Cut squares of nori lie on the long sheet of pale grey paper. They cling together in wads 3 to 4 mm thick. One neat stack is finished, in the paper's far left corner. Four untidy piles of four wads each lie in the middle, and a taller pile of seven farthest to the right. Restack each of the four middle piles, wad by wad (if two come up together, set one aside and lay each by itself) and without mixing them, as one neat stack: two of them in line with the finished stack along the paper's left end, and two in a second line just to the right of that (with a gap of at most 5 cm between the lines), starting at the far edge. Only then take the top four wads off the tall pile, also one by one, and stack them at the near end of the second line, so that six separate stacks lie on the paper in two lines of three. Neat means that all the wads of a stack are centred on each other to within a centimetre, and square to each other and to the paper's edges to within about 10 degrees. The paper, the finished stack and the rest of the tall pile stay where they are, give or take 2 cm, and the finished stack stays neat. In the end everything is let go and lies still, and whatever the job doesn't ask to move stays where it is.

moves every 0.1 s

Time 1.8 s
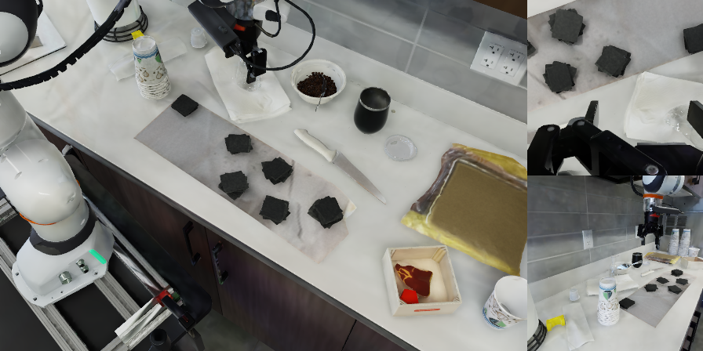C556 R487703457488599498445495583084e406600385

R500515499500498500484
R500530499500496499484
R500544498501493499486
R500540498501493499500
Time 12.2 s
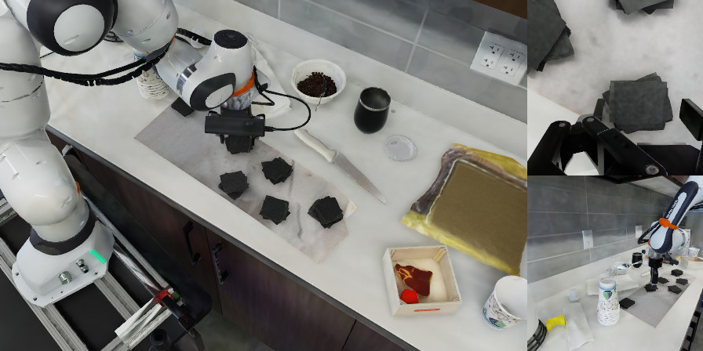C556 R484759449500600500400500509072e425608399

R501505498
R501504498
R502502499
R502500499
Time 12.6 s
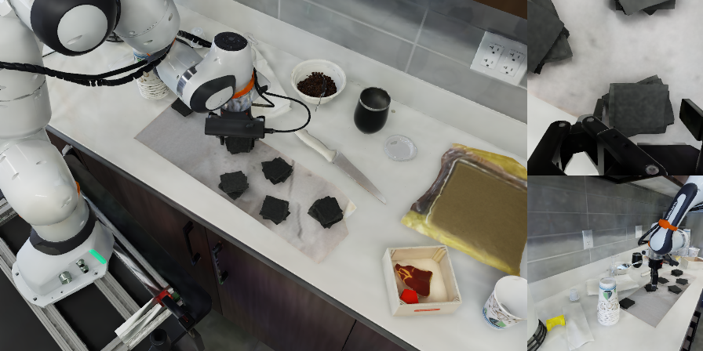C556 R484760449500600500400500509072e426608399

hold
hold
hold
hold
R500500500500500500460
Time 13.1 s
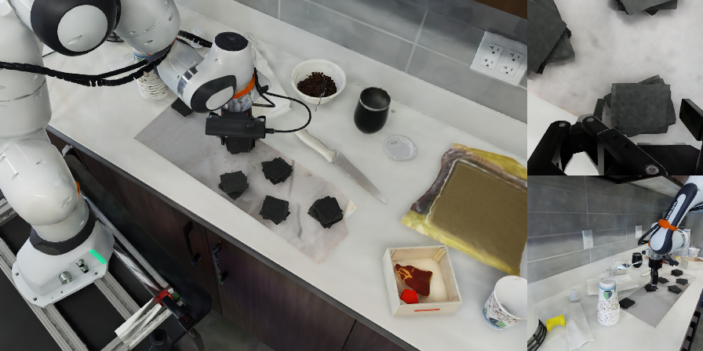C556 R484760449500600500400500509071e426608399

R500500500500500500460
R500500500500500500460
R500500500500500500460
R500496500500500500460
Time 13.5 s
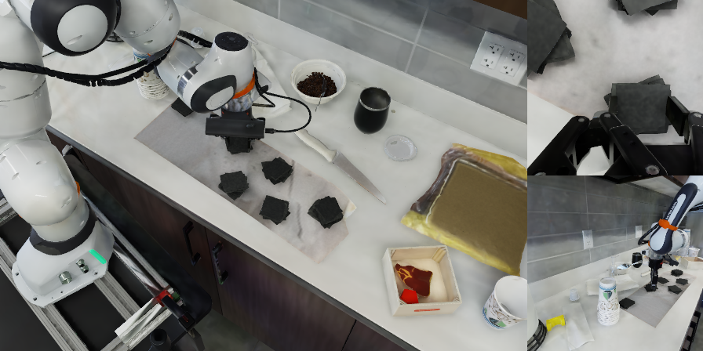C556 R484760449500600500400500509049e426608399

R500492500500500500460
R488486506499508500460
R475481512499515501460
R473481512499515501490
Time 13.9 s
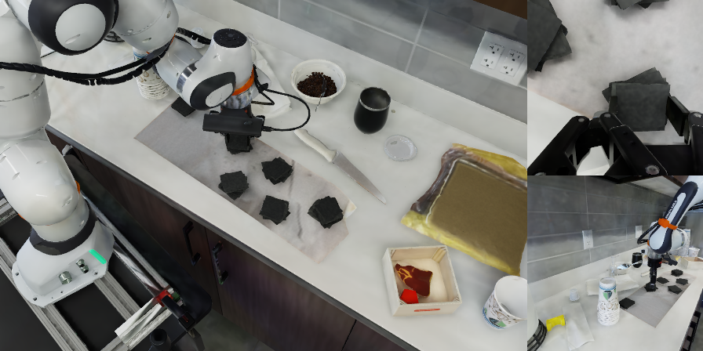C556 R483758451501600501401501515049e425608399

R463480515499517501490
R460480514499518501490
R458481512499519501490
R464484508499515501490
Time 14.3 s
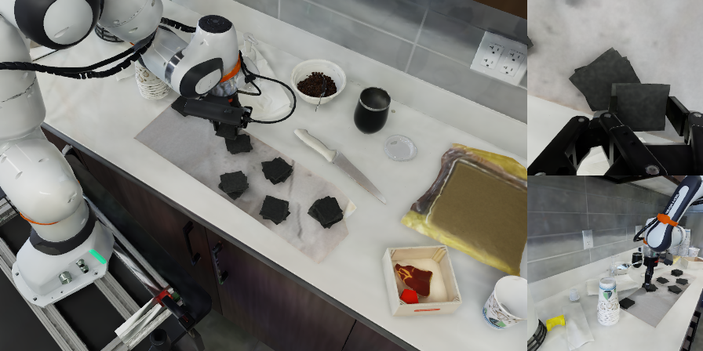C556 R475754457501600501405501530049e419606398

R464474507499518501490
R462464508499523501490
R469468505499519501490
R475475501499513501490
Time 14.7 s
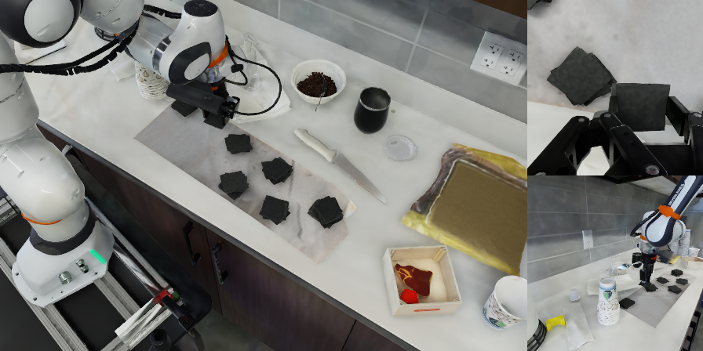C556 R469747461501600501411501545049e414603396

R482486496499508501490
R486493493499505501490
R487497494499504502490
R487497494499503502490
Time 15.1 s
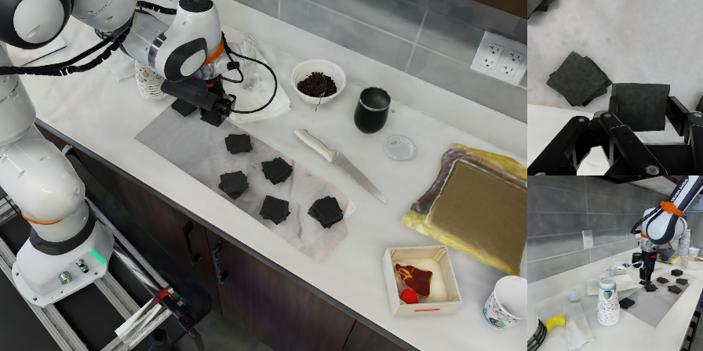C556 R467746460501600500412501548049e411602394

R489496496499503501490
R491496499
R494497500
R497498501
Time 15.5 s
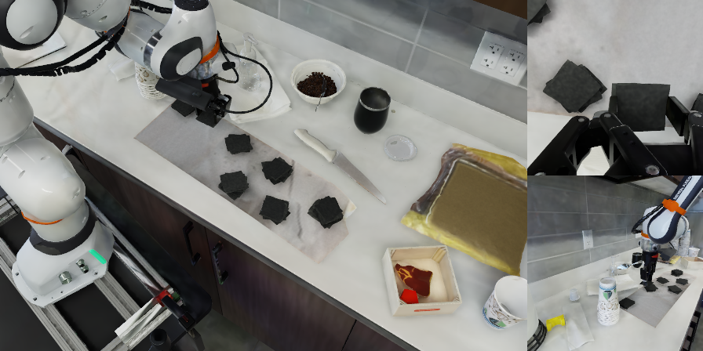C556 R465745459500600499413501550049e410602392

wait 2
R501502501
R501502501
R501502501
R501502501
R501502501
R501502501
R501502501
R502502501
R502501501
R502501501
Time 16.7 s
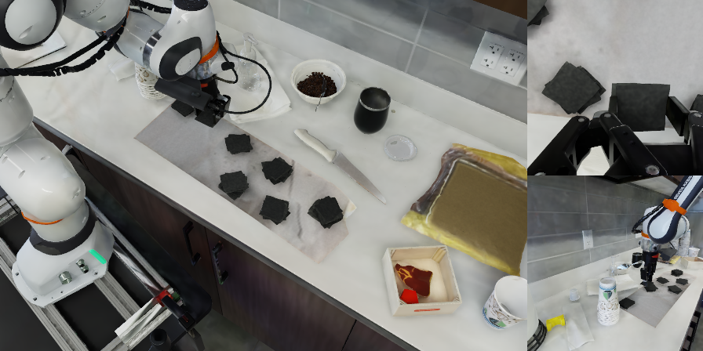C556 R464745459500600499413500550049e409601392

R502500501
R502500501
R502500501
R490506506501501500490
R478512510501503500490
R467518514501504500490
R460522514501505500490
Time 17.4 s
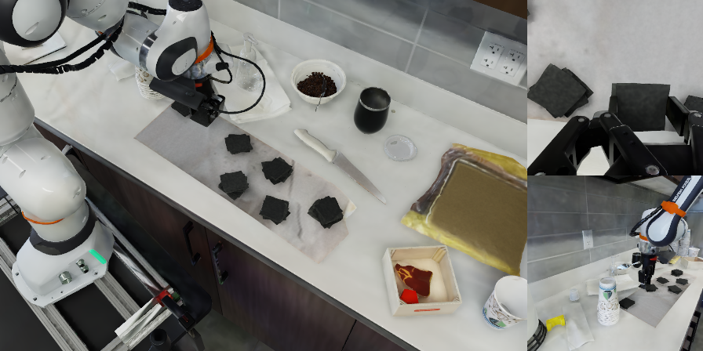C556 R459748462499600499414500552049e410602394

R457524513501506500490
R458524511500506499490
R459521511500506499490
R460519511500506499490
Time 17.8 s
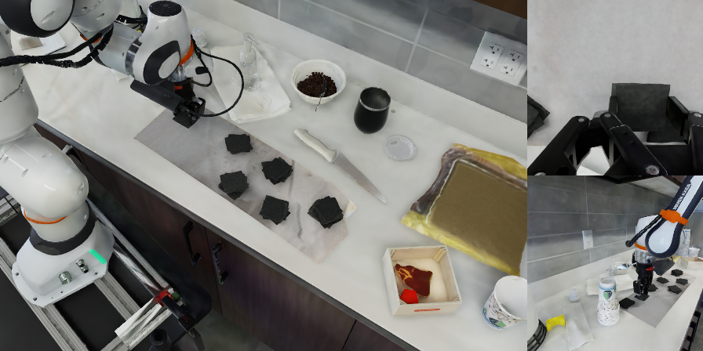C556 R448754466498600499417499556049e411603399

R462518510501505498490
R464518509501505498490
R474518505501504498490
R482519502
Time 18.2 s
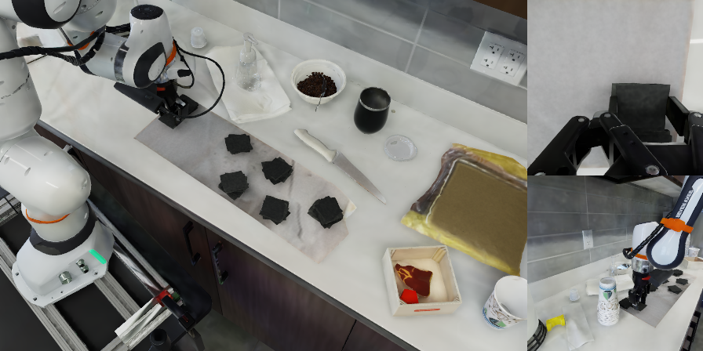C556 R437759471499600499420499560049e411605404

R491514499
R496509497
R499504497
R500500498
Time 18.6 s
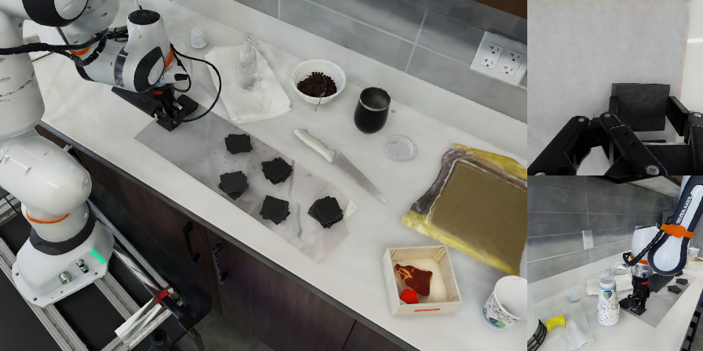C556 R435762471499600500421499561049e412606406

R500499497
R500499497
R500499497
R500498498
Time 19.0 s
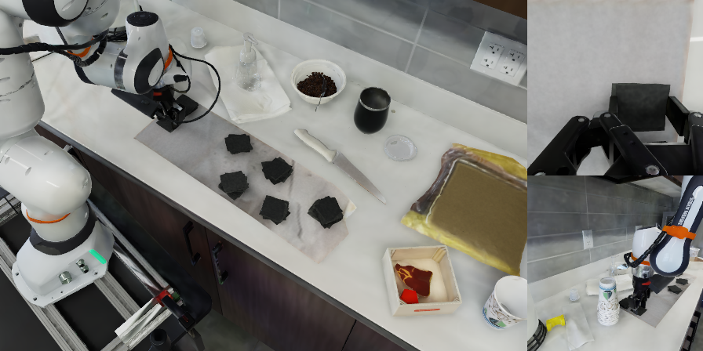C556 R435763470500600500421500561049e412606406

R500498499
R500498499
R500498499
R500498499
R500499500500500500514
R500500500500500500512
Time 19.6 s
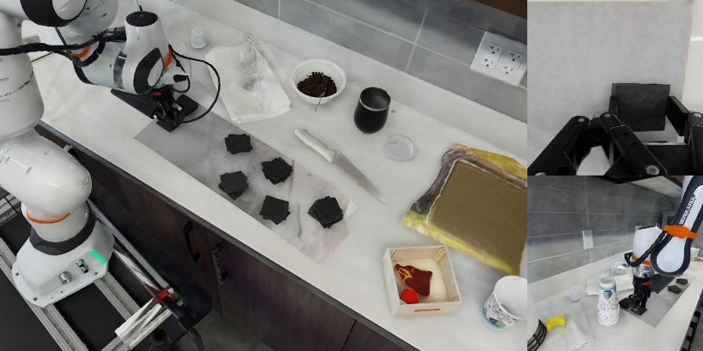C556 R435762470500600500421500561052e412606406

R501496500500500500528
R501492499499500500522
R513486494499493500513
R525482488499486501500
